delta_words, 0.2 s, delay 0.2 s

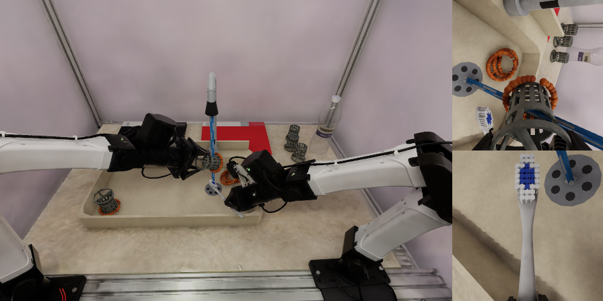R 25 552 391, -63 73 27, 72 41 56, 12. L -65 468 480, 68 57 46, 47 -82 32, 56. Camera 638, 2 66 75, 100 -2 0

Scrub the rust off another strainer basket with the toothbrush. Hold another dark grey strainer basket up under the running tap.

R left 23 up 23 away 17 tipaway 1 ccw 2 tipleft 5 close 12 L right 4 up 6 away 3 tipaway 1 tipright 1 close 41
